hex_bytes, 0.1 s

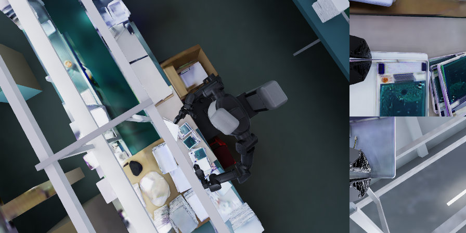R -6 1210 19, -56 -55 -63, 4 -77 64, 8. L 215 1468 -417, -18 90 40, 91 0 41, 2. Camera 1529, 0 100 6, 100 0 0

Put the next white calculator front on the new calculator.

7EF8097FE8088037F7FFF8028007FC800800800FFF
